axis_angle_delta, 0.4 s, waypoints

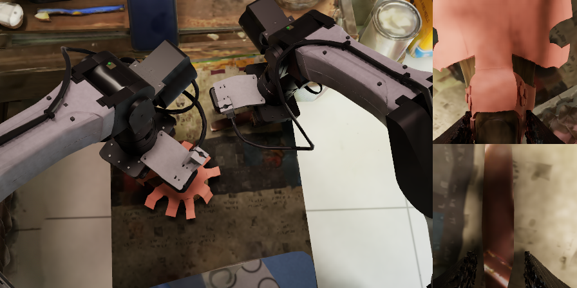R 335 -52 14, -7 26 -96, 96 28 0, 38. L 236 125 88, -1 1 -100, -84 54 1, 39. Camera 0 -3 860, 31 2 -95, 0 -100 -2

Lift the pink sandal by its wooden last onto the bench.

right position: -0.5 0.0 0.4; rotation: 0.94 0.32 0.06 20.2; gripper: 4.0
left rotation: -0.05 -0.24 0.97 0.1; gripper: 0.0
